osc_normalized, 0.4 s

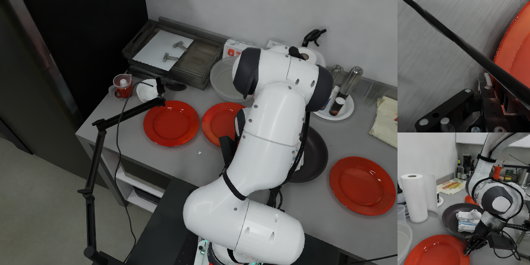R 473 122 22, 39 31 -86, 68 53 50, 11. Camera -210 11 1162, 50 21 -84, 40 -92 0

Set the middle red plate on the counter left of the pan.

[-0.003, -0.002, 0.018, -0.002, -0.005, 0.001, 0.33]
